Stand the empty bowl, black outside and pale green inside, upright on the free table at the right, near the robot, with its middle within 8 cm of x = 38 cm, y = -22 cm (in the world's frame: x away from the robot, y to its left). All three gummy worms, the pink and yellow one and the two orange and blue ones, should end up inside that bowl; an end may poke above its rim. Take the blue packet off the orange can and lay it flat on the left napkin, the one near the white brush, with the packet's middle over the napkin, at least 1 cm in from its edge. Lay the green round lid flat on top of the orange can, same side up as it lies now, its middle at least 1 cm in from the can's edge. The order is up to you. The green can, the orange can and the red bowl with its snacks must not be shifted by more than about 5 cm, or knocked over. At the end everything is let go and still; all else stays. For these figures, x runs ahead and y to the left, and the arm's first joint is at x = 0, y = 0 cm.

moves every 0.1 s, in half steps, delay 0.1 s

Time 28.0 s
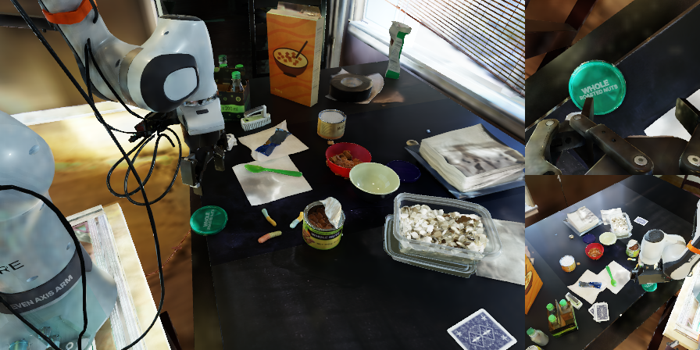C540 R464619385499600496543504590088e425462330

R474504457507522496500
R479508468507520496500
R484512477507518496500
R486516480508516498500
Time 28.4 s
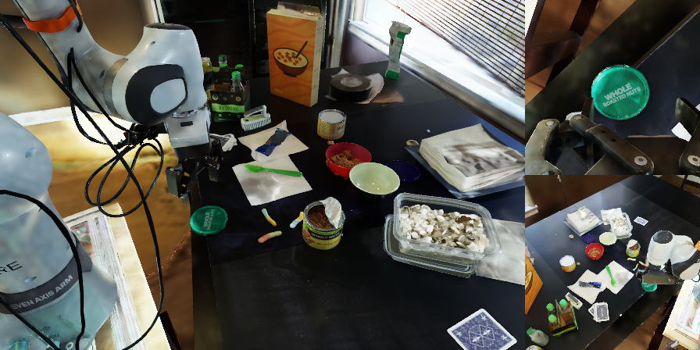C540 R461620379499600497552504585088e424462327

R488518486508514498500
R493520490505512497500
R495524494505512497500
R496526497504510498500
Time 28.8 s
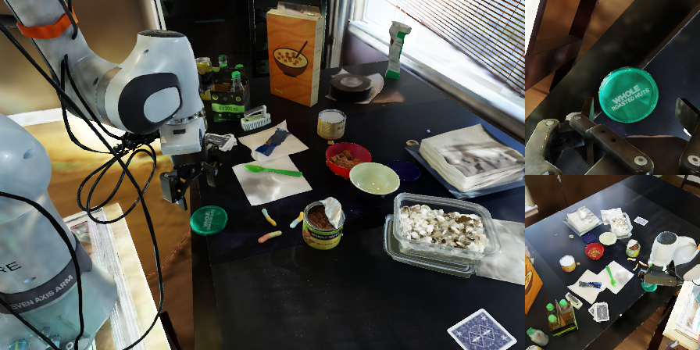C540 R460622378499600498558502581088e424462327

R496530497504510498500
R499528498504508498500
R499522498504506498500
R499516498504504498500
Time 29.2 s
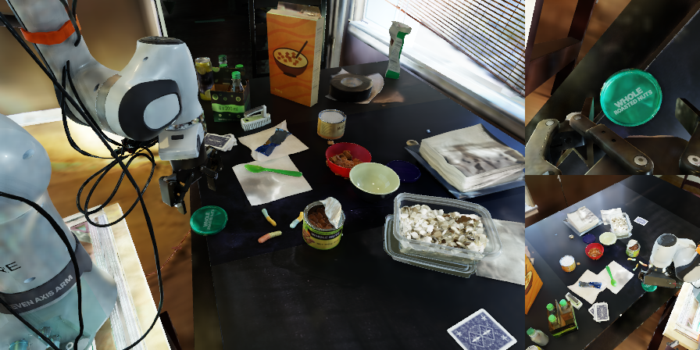C540 R459624377499600498561502579088e426463330

R500512500
R501508502
R501508502
R499508498
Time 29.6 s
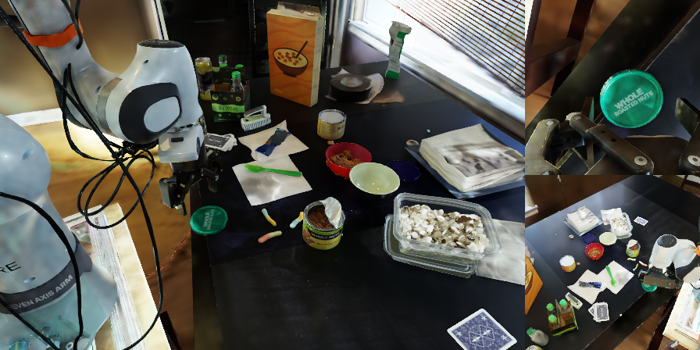C540 R459625377500600499562501579088e427463332

R498506496
R497504499
R498500501
hold
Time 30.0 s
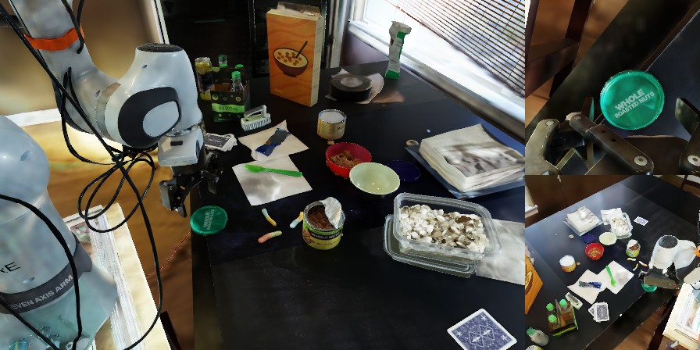C540 R459626377500600500562500578088e428463333

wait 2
R496518506
R492532511
R490542512
R492548511
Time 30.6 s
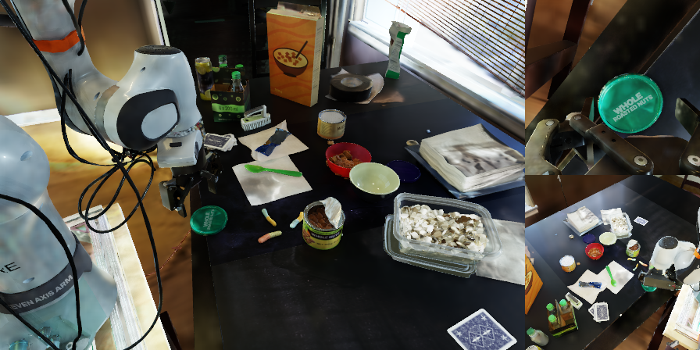C540 R459628378500600501563499578088e428464336

R497546511
R502540513
R510534511
R513530509
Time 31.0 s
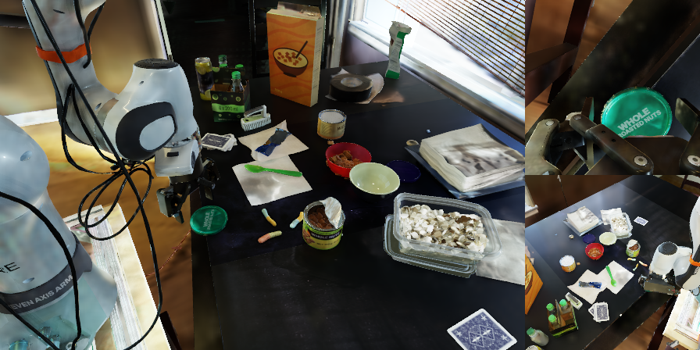C540 R456633379500600501563499578088e432467344

R514522506
R515520503
R517518503
R518518500
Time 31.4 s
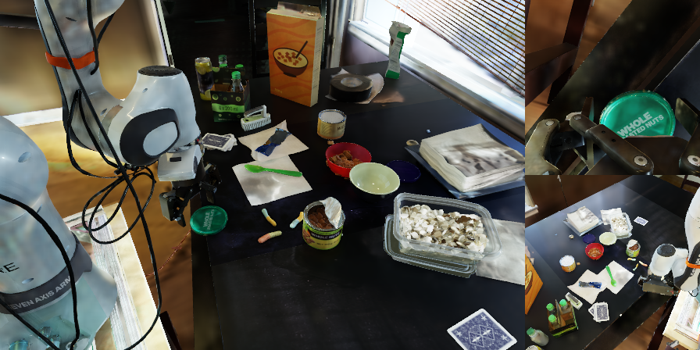C540 R457636379500600500563500577088e435469348

R516516501
R513512503
R512508505
R510506506
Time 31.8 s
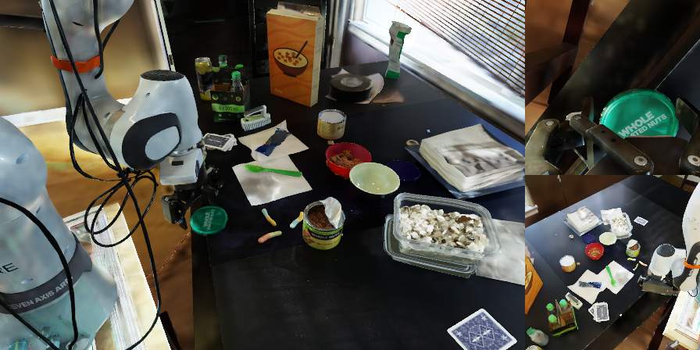C540 R458637378500600500564500577088e436470350

R510504506
R510504506
R509504504
R508504503
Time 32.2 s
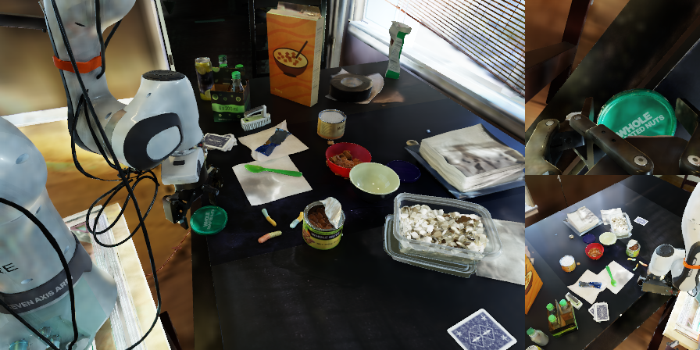C540 R458638379500600500563500578088e436470350

R504502500
hold
hold
hold
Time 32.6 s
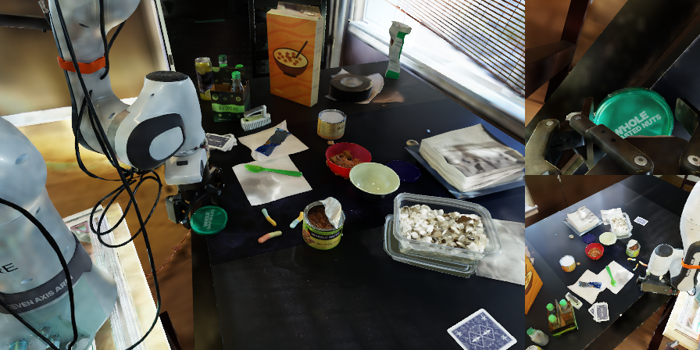C540 R459638379500600500562500578088e437471351

hold
R497498499500502500460
R497498499500500500460
R497498499500500500460
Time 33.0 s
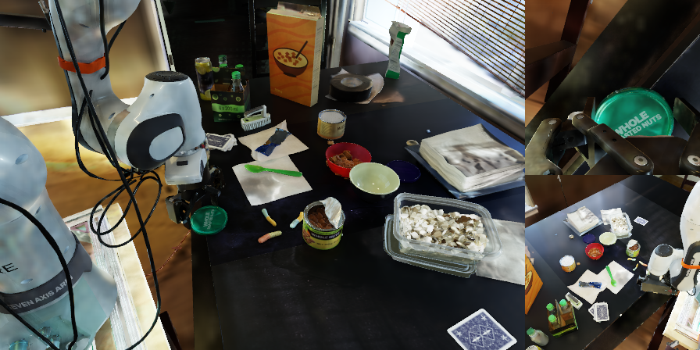C540 R459638379500600500562500578083e437471351

R497498499498500501460
R497498499498500501460
R497498499498500501460
hold
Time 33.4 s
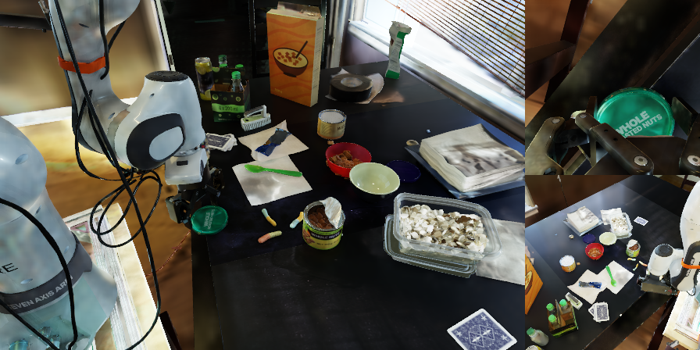C540 R459638379500600500562500578081e437471351

hold
hold
hold
hold
hold
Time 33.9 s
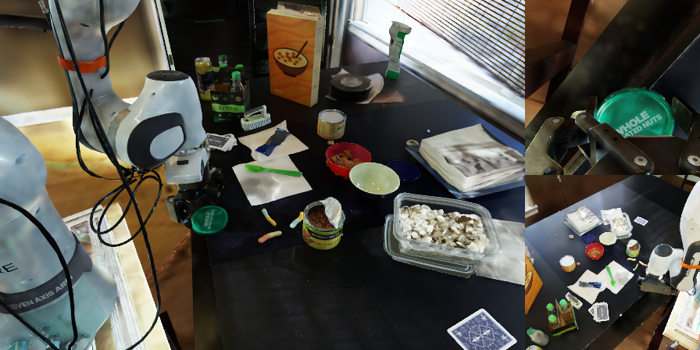C540 R459638379500600500562500578081e437471351

hold
hold
R501462502502488499490
R505424504502476499490
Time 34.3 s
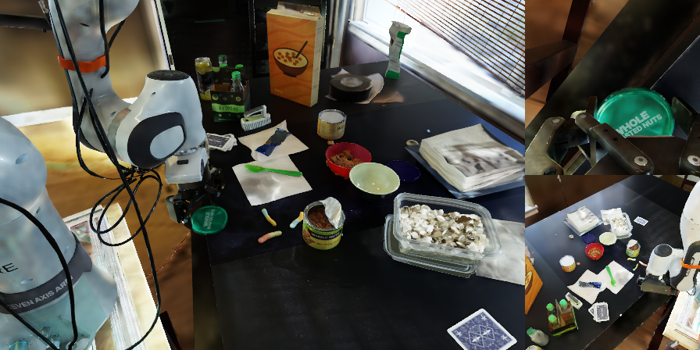C540 R459638379499600499562501579081e435469348

R518402518502468499490
R533390530505464497490
R551406543505464497490
R565428552505464497490
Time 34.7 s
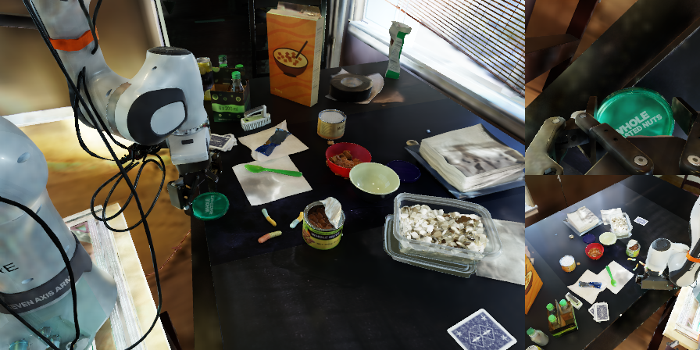C540 R461625383499600498548502588081e429465338

R567454553504466498490
R575474558502468499490
R579488563500468500490
R585496566500466500490
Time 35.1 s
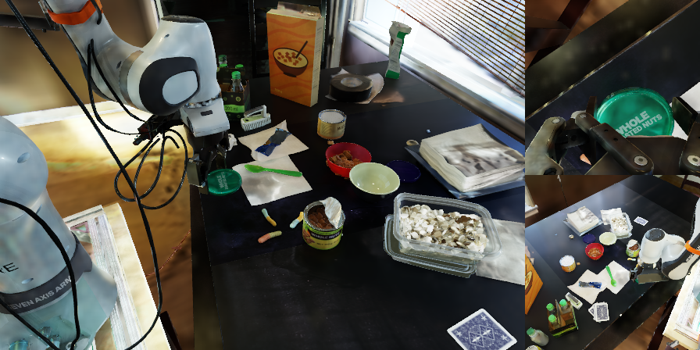C540 R469618391499600500532500595081e427463334

R573508550499476498490
R575512550497476499490
R580514551497474499490
R589510560497470499490
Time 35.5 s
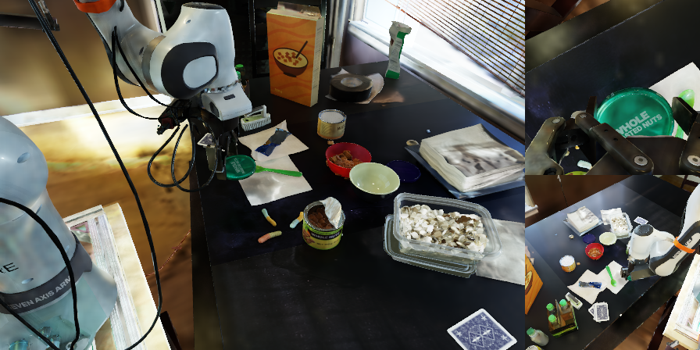C540 R476616398500600501520499598081e429464337

R576512549497478499490
R578512552498476501490
R580514556498474501490
R587510566500470500490
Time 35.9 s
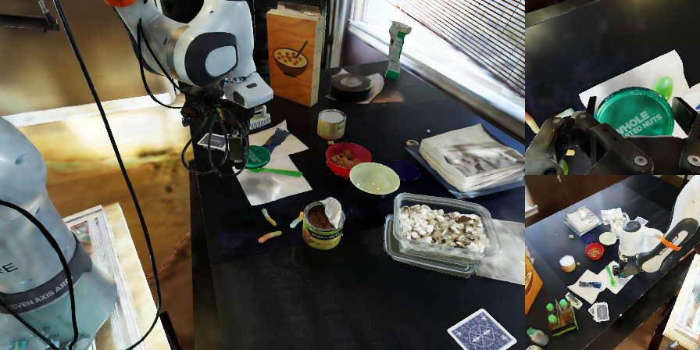C540 R486615407499600500505500600081e433467343

R574514552500478500490
R577514555500476500490
R579514558500474500490
R587512566499470498490
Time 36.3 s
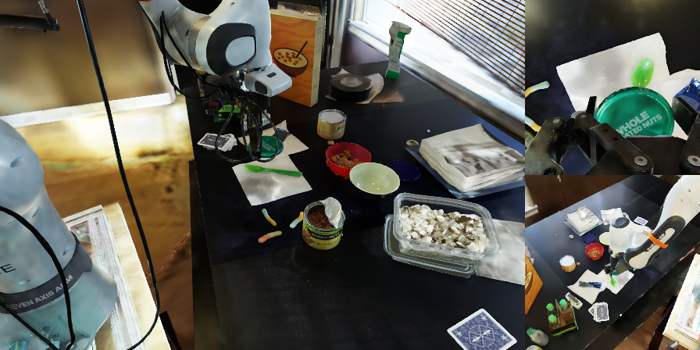C540 R493613414499600500494500600081e437469348

R576514551499478498490
R579516554498476501490
R583516557498472501490
R592514566500468500490
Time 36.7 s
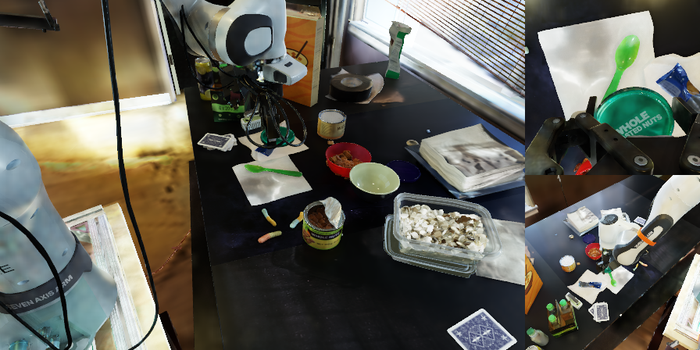C540 R501612422499600500481500598081e441473352

R580516551499476498490
R581518553499476498490
R585518558499474498490
R594516565499470498490
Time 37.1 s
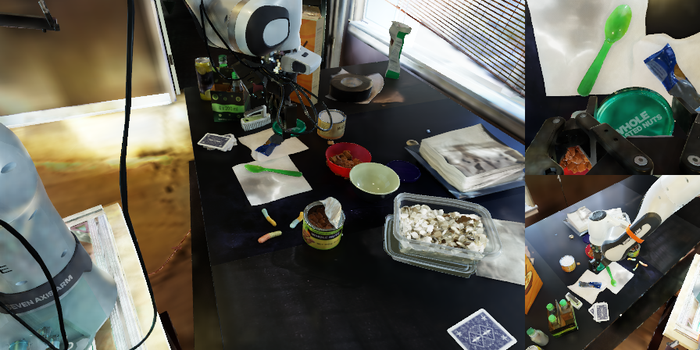C540 R509611430499600500467500595081e445477357

R582518550499476498490
R587520552499476498490
R593520554499472498490
R602518563498468496490
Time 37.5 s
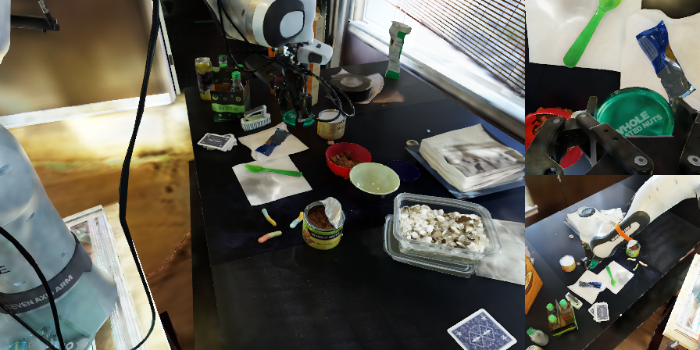C540 R516610438498600500455499589081e450482361

R588520549498476496490
R591520550498476496490
R595522555498474496490
R603518562498470496490
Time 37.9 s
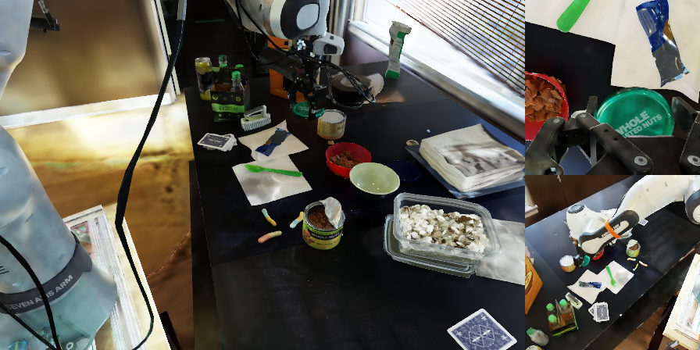C540 R525608447498600500442498582081e456490366

R592522548498476496490
R595530550498476496490
R595538550497476495490
R595540550499476494490
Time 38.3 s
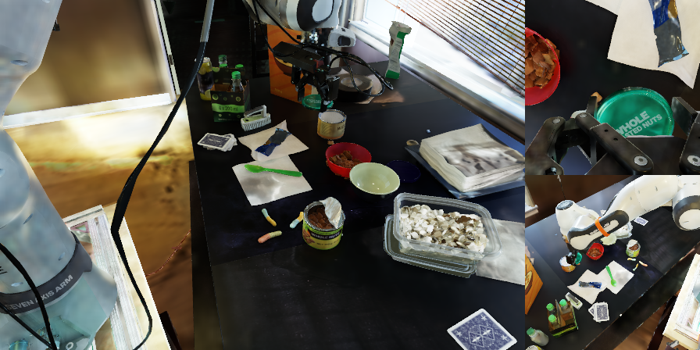C540 R532607454497600500433498574081e460497369

R583540539499482494490
R575548529500490496490
R569552521500494496490
R564548515499498494490
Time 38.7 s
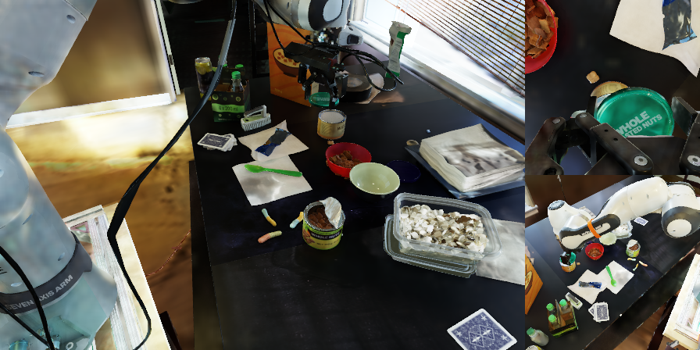C540 R538609460497600500427498568081e464506373

R556550509499500494490
R551548503499500494490
R547548499
R543546496
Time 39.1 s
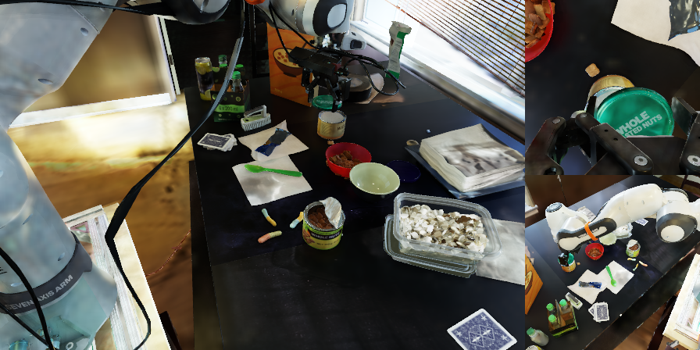C540 R540613463497600500427498568081e466513375

R542544494499500494490
R541544493499500494490
R539540493499500494490
R539536493499500494490
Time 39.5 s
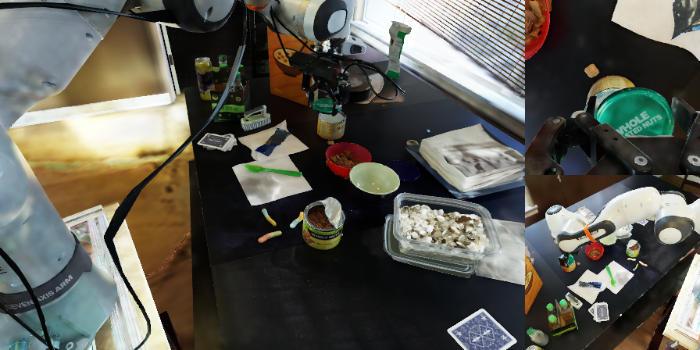C540 R541616463497600500427498568081e467515376

R539530493499500494490
R539526493501500493490
R538526492499500494490
R538526492499500494490
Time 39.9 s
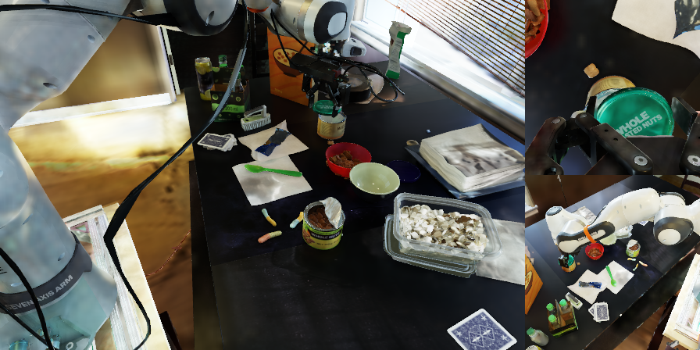C540 R541617463497600500427498568081e467517376

R535524493
R523518497
R513510503
R505502506
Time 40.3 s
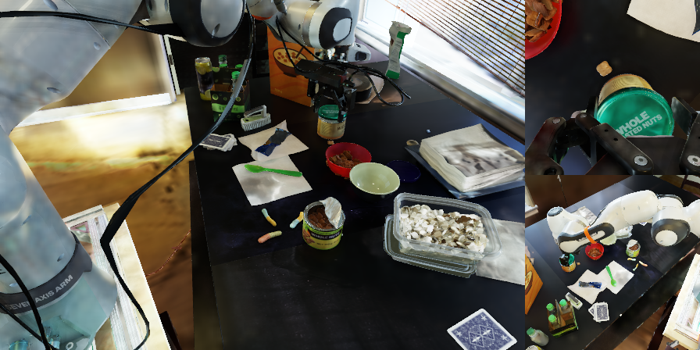C540 R546621461499600499427500568081e469520376

R500496509
R498494505
R498496501
hold
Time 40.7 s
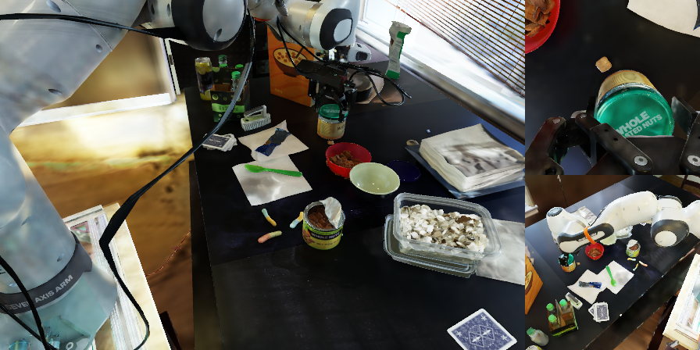C540 R546620463499600500427500568081e469521376

R498500496
R498500496
R498500496
R498500496
R498500496
R498500496
R498500496
R498500496
R497506495
R497512495
R497514495
R498516496
R499514498
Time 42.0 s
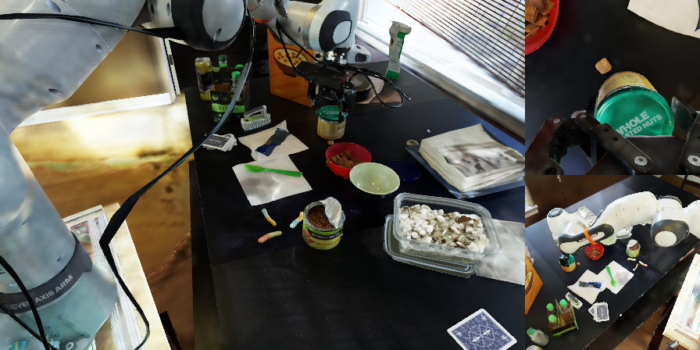C540 R546622462499600499427500568081e469521376

R500514500
R503512501
R503510501
R503508501
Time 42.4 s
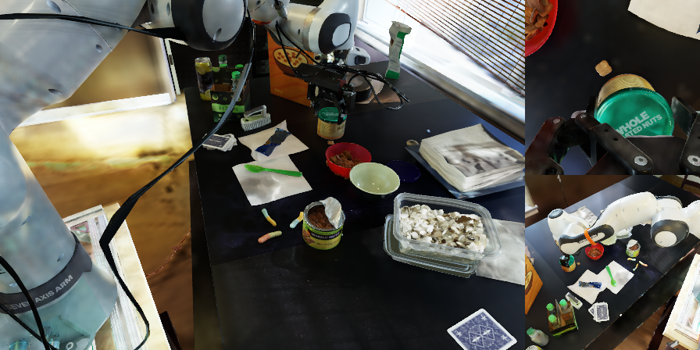C540 R546623462499600499427500568081e469521376

R503508501
R503508501
R503508501
R501508502
R501508502
R501508502
R501508502
R501508502
R501508502
R501504502
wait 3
R501502502500500500514
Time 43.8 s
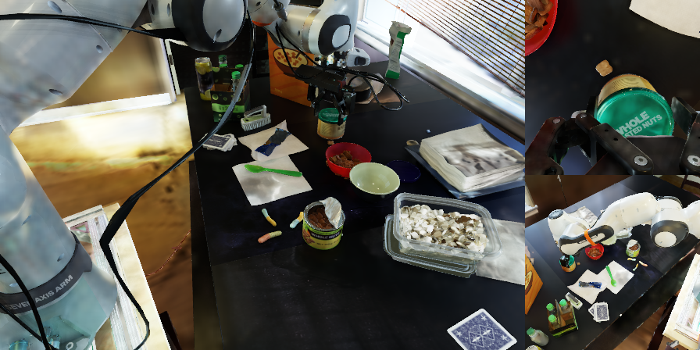C540 R546624462500600499427500568081e469521376

R501502502500500500507
R499462498498496496507
R497420495495492491500
R496390479494490488500
